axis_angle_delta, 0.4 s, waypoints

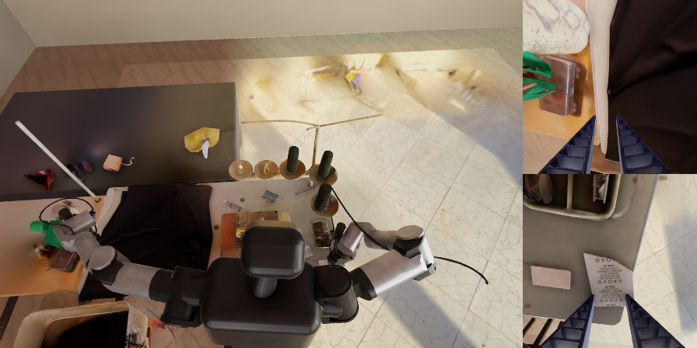R 230 -345 12, 0 0 -100, 29 -96 0, 38. L 237 785 113, 12 32 -94, 7 -95 -31, 27. Camera -164 -14 1313, 56 3 -83, 4 -100 -1

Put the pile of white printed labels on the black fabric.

right position: 0.0 0.0 0.4; rotation: -0.07 -0.82 0.57 0.7; gripper: 0.0
left position: 0.0 0.0 0.0; rotation: 0.98 0.15 0.14 0.1; gripper: 2.8
